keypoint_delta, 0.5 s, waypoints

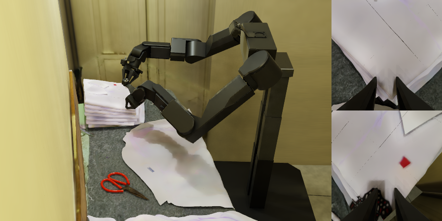R -207 1154 1859, -40 73 -55, -81 0 59, 26. L -175 1153 1651, -51 79 34, 56 1 83, 29. Base. Camera 1251, 0 58 81, 100 0 0

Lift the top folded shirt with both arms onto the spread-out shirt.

R503500497478499514520498484 L502500502484500479516500528 B500500500
